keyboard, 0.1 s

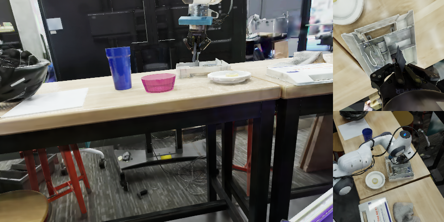R 129 102 1059, -9 99 6, -93 -11 36, 2. Camera 173, -3 32 95, 100 8 0

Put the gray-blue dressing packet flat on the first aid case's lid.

> d2 r13 s2 x2
